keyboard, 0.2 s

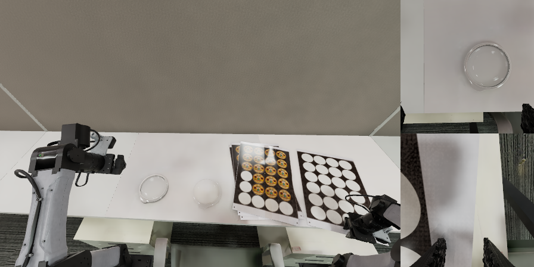R 627 840 183, 0 100 -1, -26 -1 -97, 33. L -350 532 346, 3 88 48, 100 0 -7, 94. Camera 856, -2 73 69, 100 2 0

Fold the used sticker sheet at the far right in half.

R> d1 f1 x5
